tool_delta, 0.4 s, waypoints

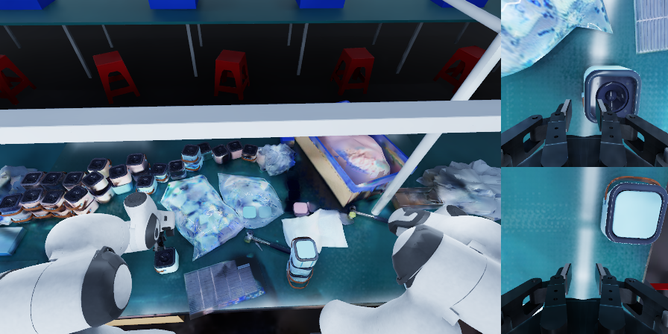R 621 981 391, -3 100 2, 12 2 -99, 30. L -355 998 442, 0 100 0, 17 0 -98, 30. Camera 1114, 1 76 65, 100 -1 0

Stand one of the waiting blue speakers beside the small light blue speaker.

R360395482498502474501 L333544475499500501501
